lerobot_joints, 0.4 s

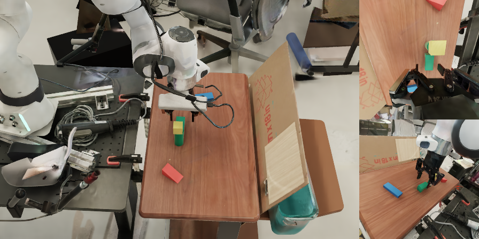R joints -6 21 9 -139 -10 162 -80, 485 34 49, 1 0 -100, -100 -1 -1, 66. Camera 546 -842 1080, -5 64 -76, 100 8 0
{"j1.pos": -6.4, "j2.pos": 21.5, "j3.pos": 8.7, "j4.pos": -139.5, "j5.pos": -10.0, "j6.pos": 161.8, "j7.pos": -79.6, "grip.pos": 75}

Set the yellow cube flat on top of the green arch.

{"j1.pos": -13.3, "j2.pos": 8.2, "j3.pos": 11.0, "j4.pos": -142.0, "j5.pos": -2.7, "j6.pos": 150.5, "j7.pos": -92.0, "grip.pos": 75}
